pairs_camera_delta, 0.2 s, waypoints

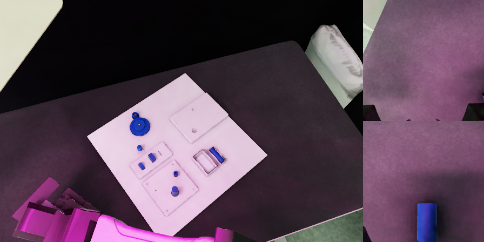R -242 251 658, -46 10 88, 58 -72 38, 51. L -408 276 556, -25 13 96, 79 -54 29, 32. Camera 757, 0 -47 -88

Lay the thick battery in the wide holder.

R: position x=-20 y=-6 z=+19 rotation rx=-0.2 ry=-0.2 rz=+0.0 grip=-1 | L: position x=+0 y=+0 z=+0 grip=-1
